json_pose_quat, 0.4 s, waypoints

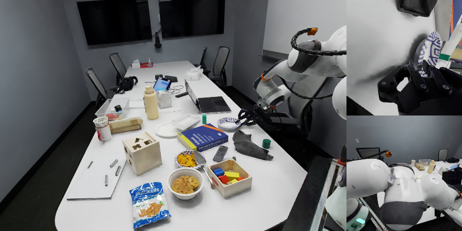R 571 -483 24, 63 37 -69, 60 34 73, 31. Camera 91 546 618, 66 -62 -42, -71 -70 -9
{"arm": {"position": [0.571, -0.483, 0.024], "rotation": [0.197, 0.460, 0.794, 0.344], "gripper": 0.031}}

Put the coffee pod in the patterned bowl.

{"arm": {"position": [0.542, -0.484, 0.062], "rotation": [0.196, 0.461, 0.794, 0.345], "gripper": 0.030}}
